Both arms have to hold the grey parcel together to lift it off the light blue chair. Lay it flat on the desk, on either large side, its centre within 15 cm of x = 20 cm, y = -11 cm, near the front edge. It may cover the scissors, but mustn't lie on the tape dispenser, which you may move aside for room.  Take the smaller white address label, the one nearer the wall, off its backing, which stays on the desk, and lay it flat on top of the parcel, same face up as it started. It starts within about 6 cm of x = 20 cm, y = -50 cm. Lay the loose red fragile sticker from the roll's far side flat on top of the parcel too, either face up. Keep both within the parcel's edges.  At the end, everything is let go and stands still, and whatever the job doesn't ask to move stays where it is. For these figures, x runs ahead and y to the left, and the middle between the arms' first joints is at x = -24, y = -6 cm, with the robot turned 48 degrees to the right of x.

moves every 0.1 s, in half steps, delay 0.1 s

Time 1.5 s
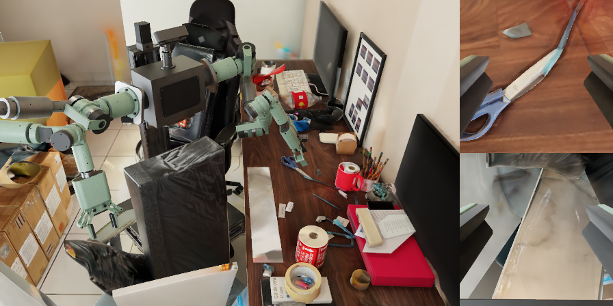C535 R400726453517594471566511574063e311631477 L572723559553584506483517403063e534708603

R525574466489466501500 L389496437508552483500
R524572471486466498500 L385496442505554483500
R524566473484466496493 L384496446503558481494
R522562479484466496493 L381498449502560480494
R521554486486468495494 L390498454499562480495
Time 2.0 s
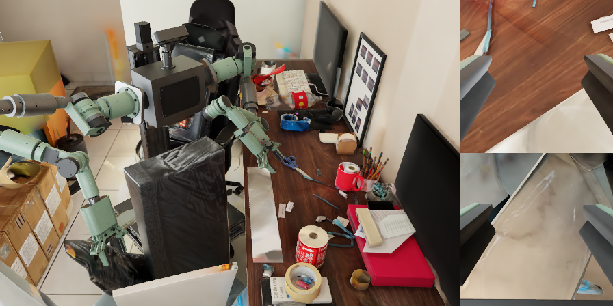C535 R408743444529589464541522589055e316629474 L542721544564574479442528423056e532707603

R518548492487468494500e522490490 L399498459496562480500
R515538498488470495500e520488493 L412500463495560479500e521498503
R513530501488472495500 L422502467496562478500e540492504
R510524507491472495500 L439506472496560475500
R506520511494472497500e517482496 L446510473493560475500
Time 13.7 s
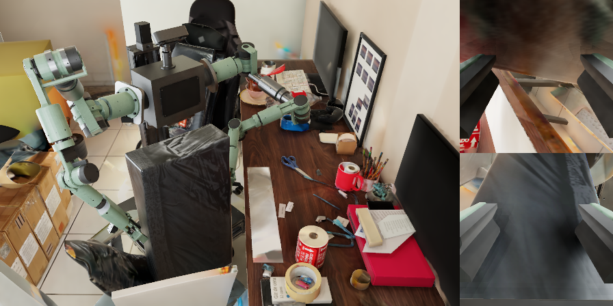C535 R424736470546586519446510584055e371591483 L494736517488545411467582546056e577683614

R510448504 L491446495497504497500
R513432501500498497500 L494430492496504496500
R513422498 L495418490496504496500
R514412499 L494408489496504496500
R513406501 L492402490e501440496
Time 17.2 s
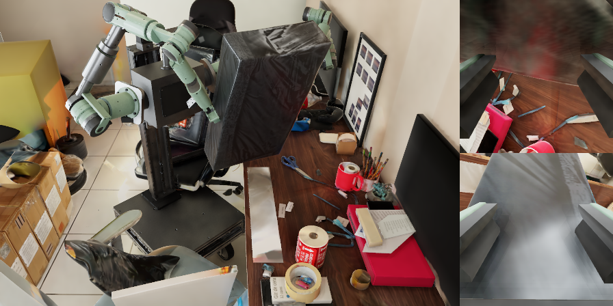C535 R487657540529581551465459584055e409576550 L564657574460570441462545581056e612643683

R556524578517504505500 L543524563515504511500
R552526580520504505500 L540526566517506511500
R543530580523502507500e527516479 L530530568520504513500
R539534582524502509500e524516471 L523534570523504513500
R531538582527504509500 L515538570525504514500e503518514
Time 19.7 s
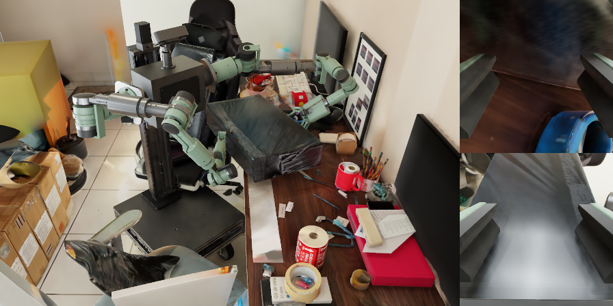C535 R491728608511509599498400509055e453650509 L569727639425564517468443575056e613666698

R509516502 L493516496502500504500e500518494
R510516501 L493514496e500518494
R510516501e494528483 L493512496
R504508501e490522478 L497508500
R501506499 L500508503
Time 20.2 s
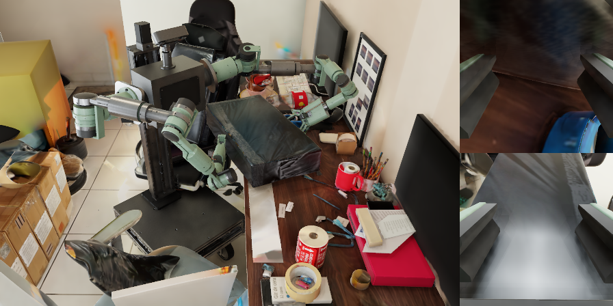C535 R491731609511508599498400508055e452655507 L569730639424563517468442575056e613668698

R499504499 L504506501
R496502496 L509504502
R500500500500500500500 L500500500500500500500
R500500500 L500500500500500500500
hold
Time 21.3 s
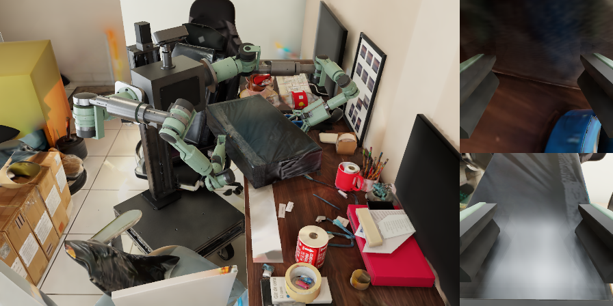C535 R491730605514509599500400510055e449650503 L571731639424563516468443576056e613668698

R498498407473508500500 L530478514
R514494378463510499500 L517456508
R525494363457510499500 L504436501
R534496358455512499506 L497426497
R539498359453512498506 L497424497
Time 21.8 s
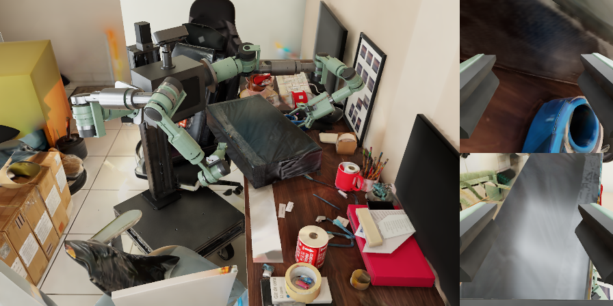C535 R495730574522541588503409542056e442627502 L574719641424562517469442575056e613664699

R544498359452512499509 L496424499
R550498362452512499506 L496424499
R563500368448514498507 L497442497
R575504376446514500500 L499460499
R591508391443512500505 L499480499
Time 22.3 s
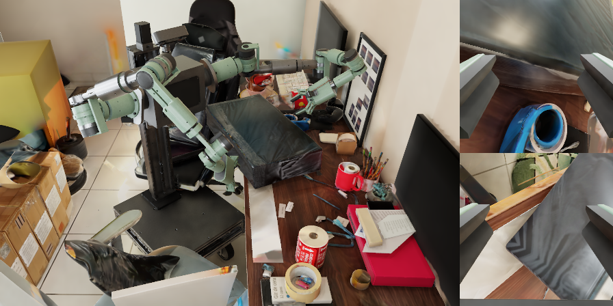C535 R510730538532575557511437577065e439611515 L573702641424562517469442575056e613660698

R603514402442512501500 L500494500
R606516431449512500500e544520597
R604518448455510499500e544536589
R579514469465506500500
R556514486475502501500
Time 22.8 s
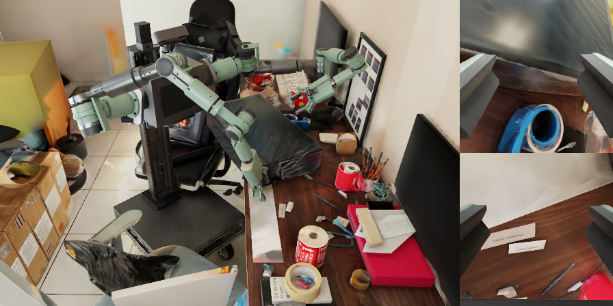C535 R536733520537592516522475594067e448613537 L573702641424563517469442576056e613659698

R539510490483502501500e515524519
R532508491487502499500e506514497
R536508493486502501500
R543508491484502499500
R544508494484502499500
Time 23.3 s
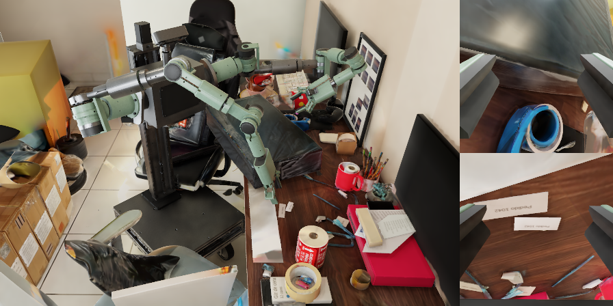C535 R547736517536593501526489596067e453620541 L573702641424563517469442575056e613659698

R544508497483502501500
R538508497486500501500
R531508496489500501500
R521506498493502502500
R514504499494500500500
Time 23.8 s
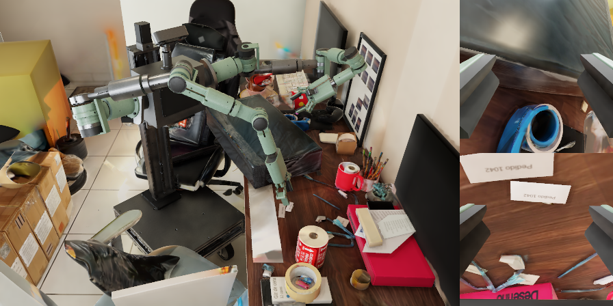C535 R556737516536593490528499596067e455627538 L573701641424563517469442575056e613659698

R507502498
Le501510499
Le501510499
hold
hold
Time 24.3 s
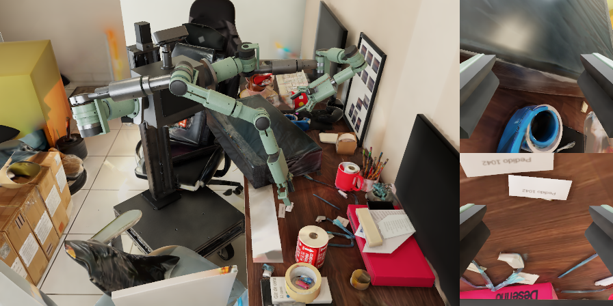C535 R557737516536593489528500596067e456629538 L573701641424563516469442575056e613660698

hold
hold
R506516500
R511530499501500501500
R510542501
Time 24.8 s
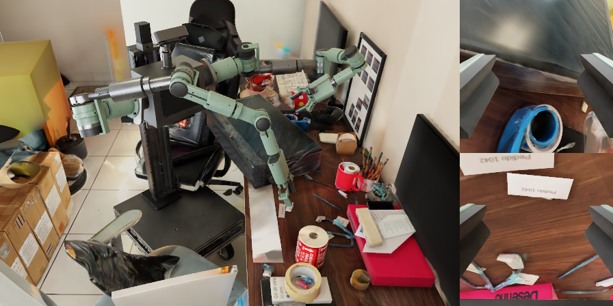C535 R558740516536593489528500596067e457631537 L573701641424563516469443576056e614660698

R508548500
R504536498
R501522499
R500508500500502500495
R500502500500500500495
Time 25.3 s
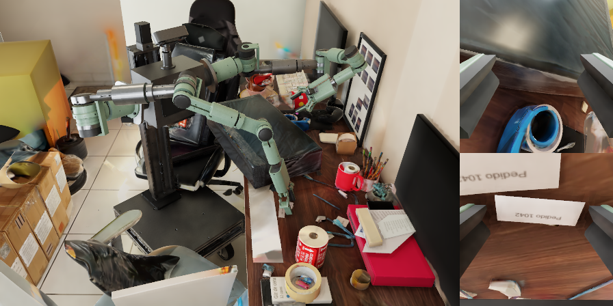C535 R559748515535593490529500596066e458639534 L573701641424563516469443576056e614660698

R500500500500500500495
R500500500500500500495
R500500500500500500495
R500500500500500500495
R500500500500500500495
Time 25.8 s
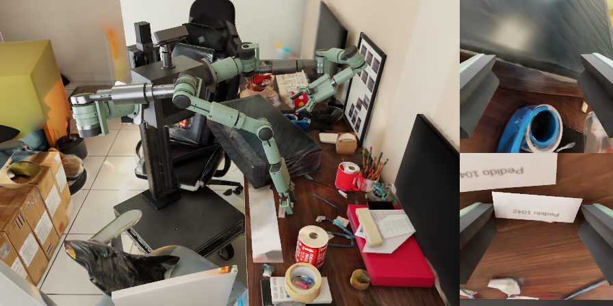C535 R559748516535593490529500596057e458639534 L573701641424563516469442576056e614660698

R500500500500500500495
R500500500500500500495
R500500500500500500495
R500500500500500500495
R500500500500500500495
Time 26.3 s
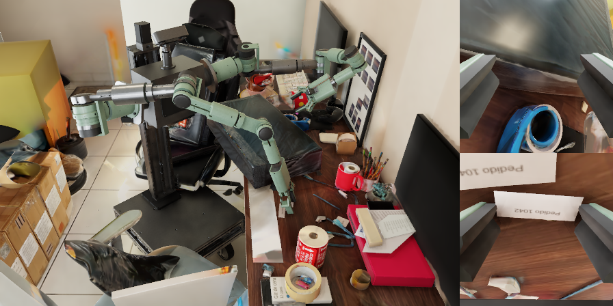C535 R559748516535593490529500596054e458638534 L573701641424563516469442576056e614660698

R500494500500500500508
R500488500
R500474500e495490485
R500464500e492486482
R503460497
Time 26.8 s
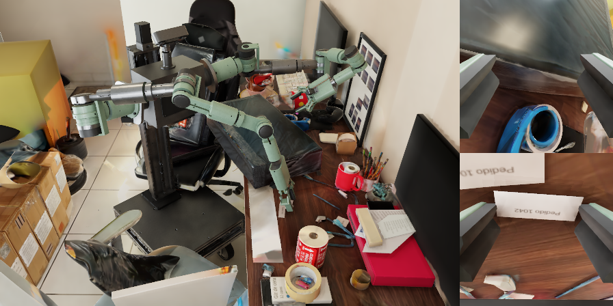C535 R559744517535593490528500596054e458637534 L573701641424563516469442576056e614660698

R501462499
R501478499
R501492499
hold
hold
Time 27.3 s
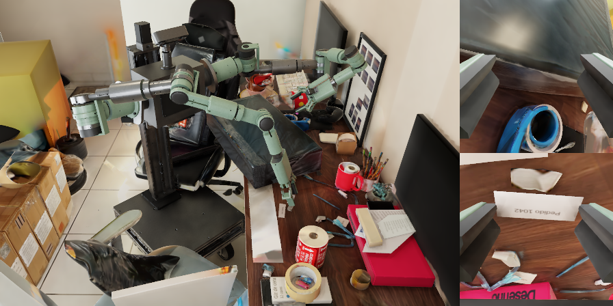C535 R560738516536593489528500596054e456633533 L573701641424563516469442576056e614660698

hold
R499482501
R497464506
R496432513500498500500
R494408519500496500500
R488390537500488500500
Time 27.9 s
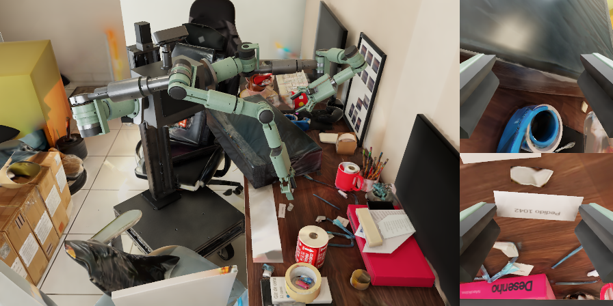C535 R558727519535593490527500596054e453626534 L573701641424563516469442576056e614660698

R481384550500482500500e463426505
R471400576501472499500e456422501
R465420595501462499500
R457456612500454500500
R455488621499450499500
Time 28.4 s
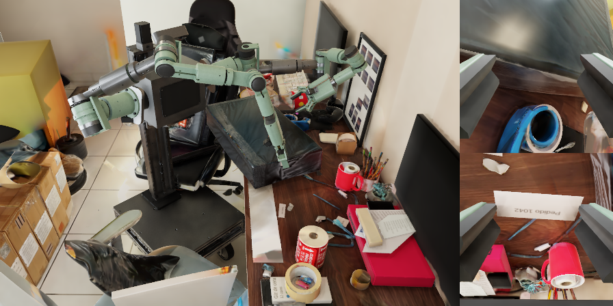C535 R550705540536593501496500600054e445610536 L573701641424563516469442576056e614660698

R454510615500452497500
R457524607501454499500
R471532574500468500500
R484540545500482500500
R491534522500490500500e511516485
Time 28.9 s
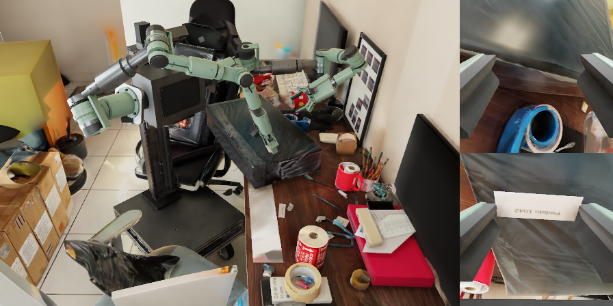C535 R541711564534593514463500593054e441604537 L573701641424563516469442576056e614660698

R496526507e509516481
R501512501500500500514
R500502500500500500509
R500500500500500500507
hold
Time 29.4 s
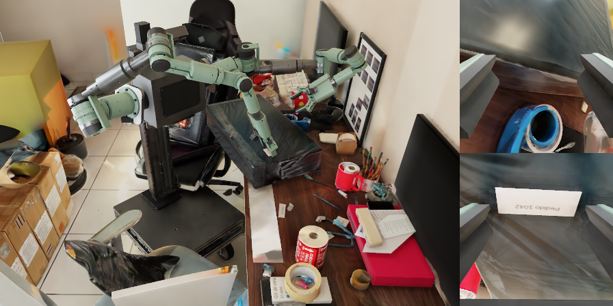C535 R540715565533593514461500592064e442606535 L573701641424563516469442576056e614660698

hold
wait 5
R499486489
R499474477499500499500
R499468448493502493500
R501468422488502492500
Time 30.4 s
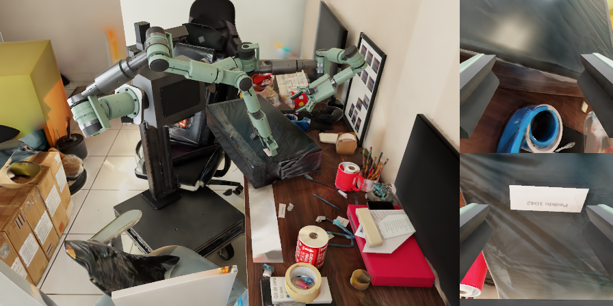C535 R540712560535593512461503592064e440604532 L573701641424563516469442576056e614660698

R500474390483502489489
R499482367480502487489
R496492356480500487485e466476463
R497498351481502485495
R497504351479502484490
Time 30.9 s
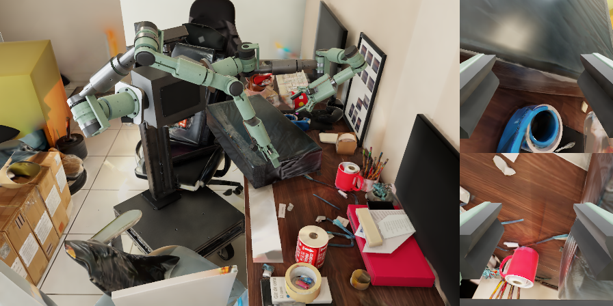C535 R539708526546589496464523590047e432597526 L573701641424563516469442576056e614660698

R497506354478502485492
R497508354478502485488
R497510354478500485494
R497516354478500488489
R499518356478500488494e532522515
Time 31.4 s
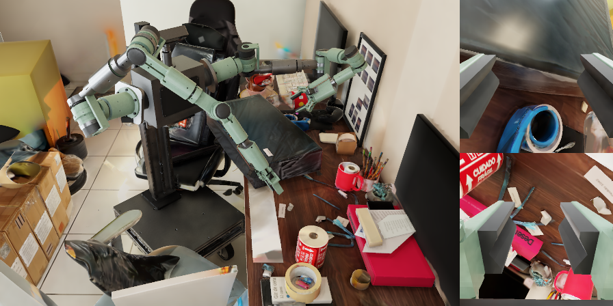C535 R539709486558579478470545584030e431597522 L573701641424563516469442576056e614660698

R499524364480498490491e542532519
R503526375481498491495
R507534403486498495495
R509540427490494499500
R521544438493492502500e513552436
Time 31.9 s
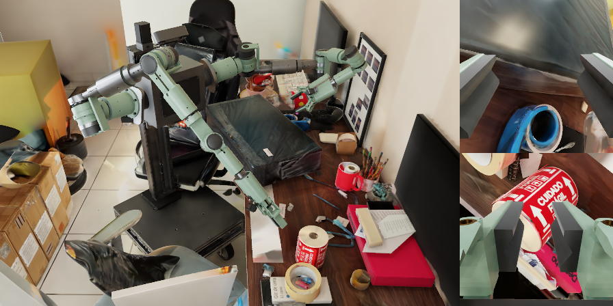C535 R541717458563571469470560575020e439607520 L573701641424563516469442576056e614660698

R530548438494494503500
R528536455
R524524473
R511514488
R504504496
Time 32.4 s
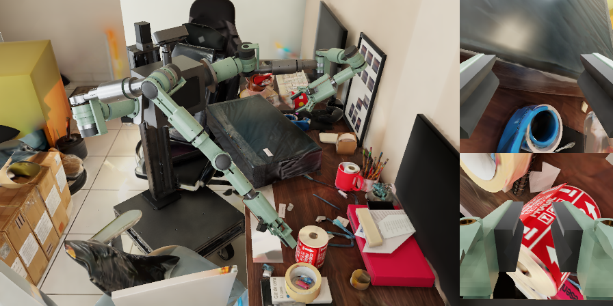C535 R548724448563571469468561572020e441618507 L573701641424563516469442576056e614660698

hold
hold
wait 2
R507502493499502501500
R512504484497504500500
R518506484
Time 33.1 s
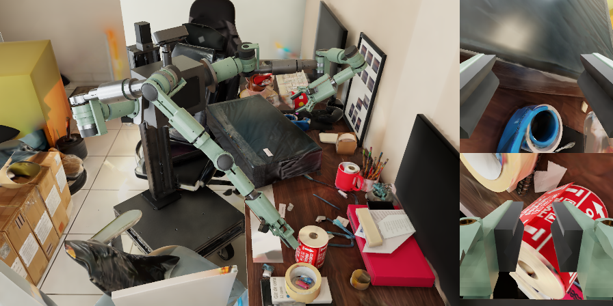C535 R549724445563570467469562572020e441620506 L573701641424563516469442576056e614660698

R522508482
R519506488
R512506490
R505504494503502500495
R500504497504504498495
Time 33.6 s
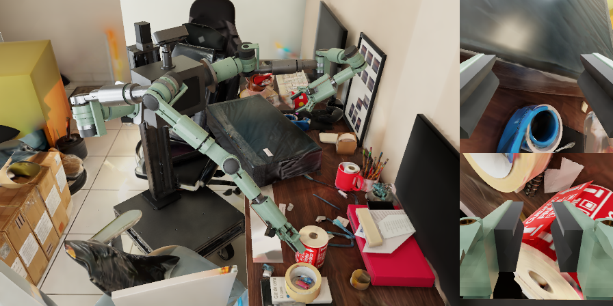C535 R553726443563571467469562572019e442624503 L573701641424563516469442576056e614660698

R497502497512516492494
R494504497522526488494
R494506497529532486495
R497506500535536483495
R500504503532536483500
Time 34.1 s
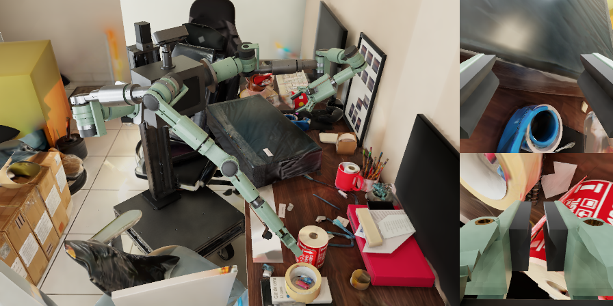C535 R551727442562571467496545589008e442625503 L573701641424563516469442576056e614660698

R502504504528534485500e514502521
R504502504515518492495
hold
hold
hold
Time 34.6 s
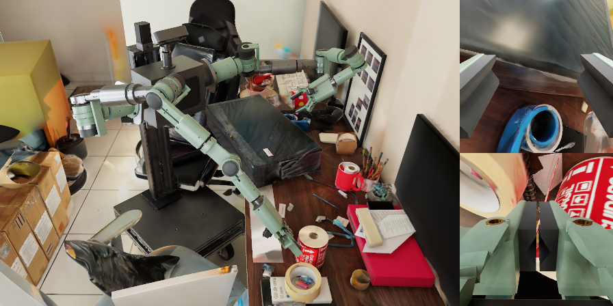C535 R552727442562571466512534593002e444625505 L573701641424563516469442576056e614660698

hold
R497498497507508495507
R493496493514516491500
R492482490515516492500
R494470492512514492500
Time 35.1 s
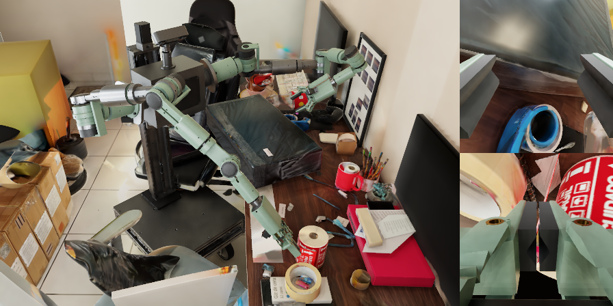C535 R551727442562571467521526594001e442623505 L573701641424563516469442576056e614660698

R494444495507508495500e483464504
R493424502
R494408503
R495404506
R496422507
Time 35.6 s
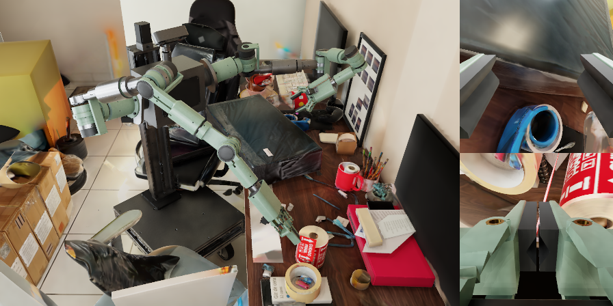C535 R549708442562571467524523594001e437614505 L573701641424563516469442576056e614660698

R499442507
R500472503
R500492500
hold
hold
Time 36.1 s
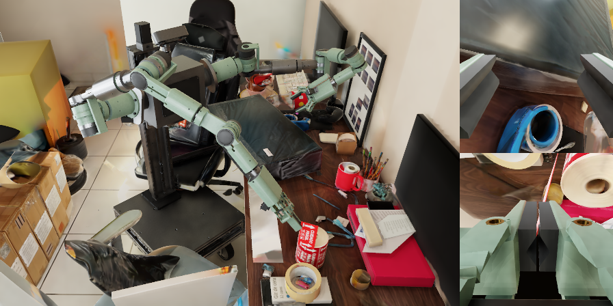C535 R549699443563571467525523594001e433609506 L573701641424563516469442576056e614660698

hold
R501498517508502500500
R500494535514502499500
R503488565528502499500
R504484588540504498500
R505480613550506499500
R505480631555506499500
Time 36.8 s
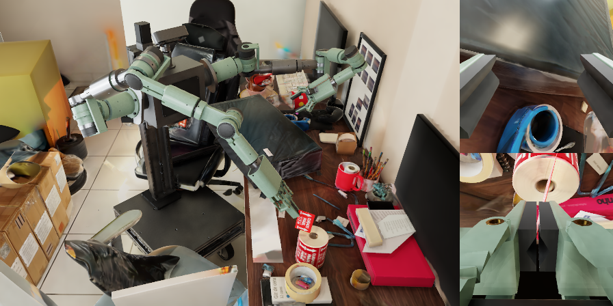C535 R549698462562578487528494596001e430607503 L573701641424563516469442576056e614660698

R507478638557506497500
R505480640557506497500
R504484641557506497500e491494498
R505486640555506499500e496496499
R505490640552506499500
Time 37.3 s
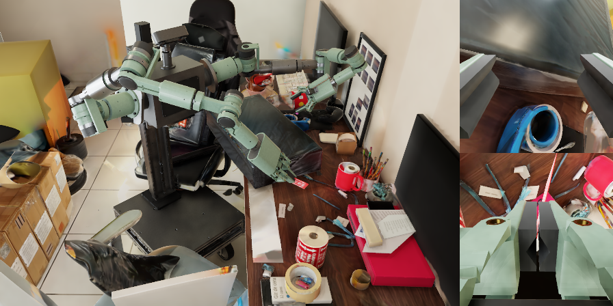C535 R551693498564573523533447578001e426606500 L573701641424563516469442576056e614660698

R505492643550504499500
R505496640547504499500
R505500640545506498500
R505508640541506499500
R505512637538504500500
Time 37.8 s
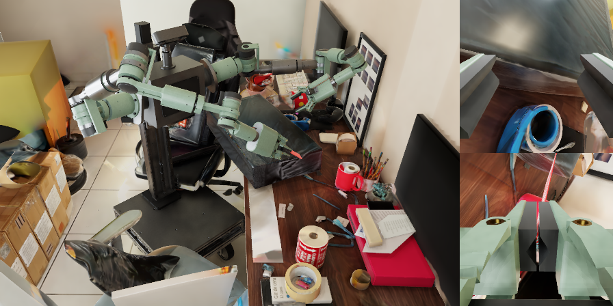C535 R552692537566557549534419548001e427610497 L573701641424563516469442576056e614660698

R505522637537502498500
R504530636534504498500e532550494
R503540619530504500500e537558495
R502550605526504502500
R502550572517502502500
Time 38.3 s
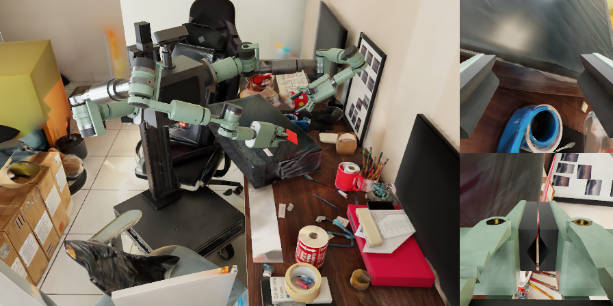C535 R554700569569540561534408522001e433623494 L573701641424563516469442576056e614660698

R499548545510500501500
R500536521
R501522511
R500512506501500501514
R500504503501500501510
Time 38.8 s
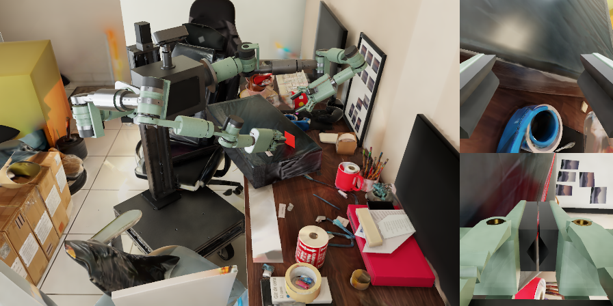C535 R554708575569537562534408517003e437634492 L573701641424563516469442576056e614660698

R500500500500500500507
hold
hold
hold
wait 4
R491500495
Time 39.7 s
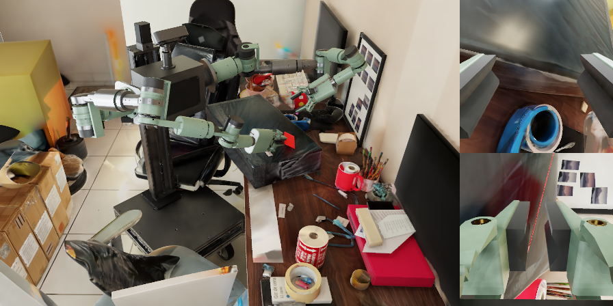C535 R554708576569537562534408517011e437634492 L573701641424563516469442576056e614660698

R485498487
R478492480
R472486472
R473462473500500500534
R476438476500500500534
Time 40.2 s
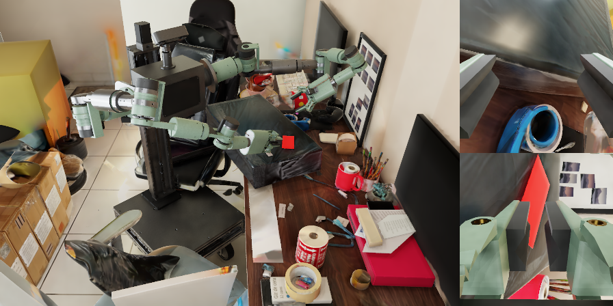C535 R548706571568538563535408518019e432630489 L573701641424563516469442576056e614660698

R478426477499500499525
R479424478499500499506
R484442482
R490460488
R494482495
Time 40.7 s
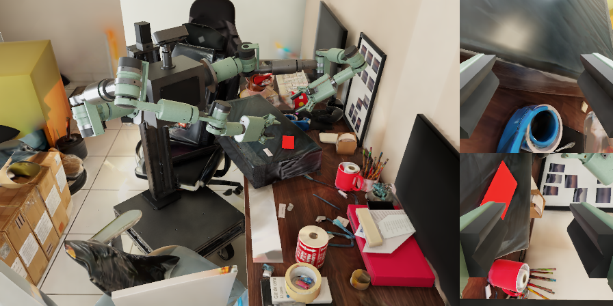C535 R543689567568538563534408518045e424617489 L573701641424563516469442576056e614660698

R499494499
hold
hold
hold
hold
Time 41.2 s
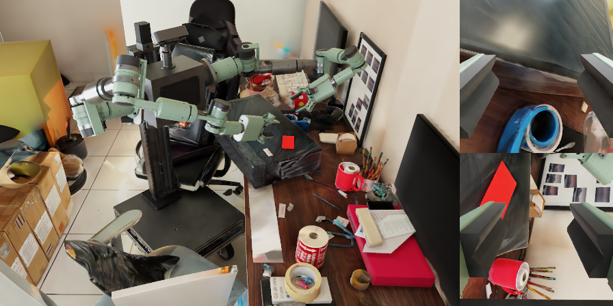C535 R543689567568538563534408518045e423616489 L573701641424563516469442576056e614660698

hold
hold
hold
hold
hold
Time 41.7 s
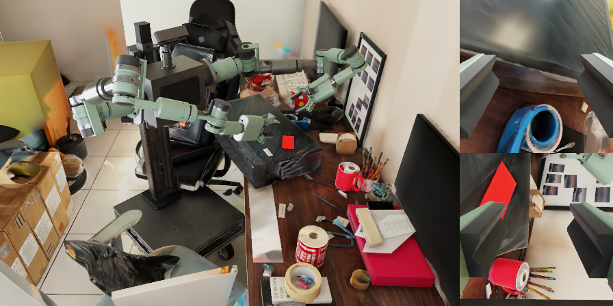C535 R543688567568538563534408518045e423616489 L573701641424563516469442576056e614660698

hold
hold
hold
hold
hold
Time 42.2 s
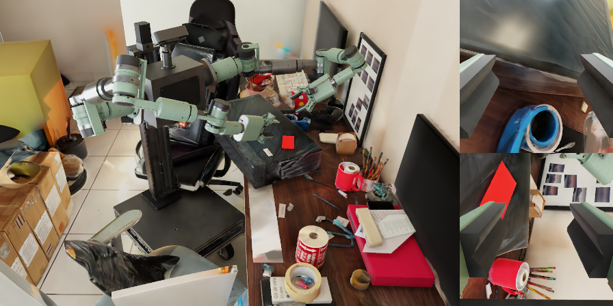C535 R543688567568538563534408518045e423616489 L573701641424563516469442576056e614660698

done
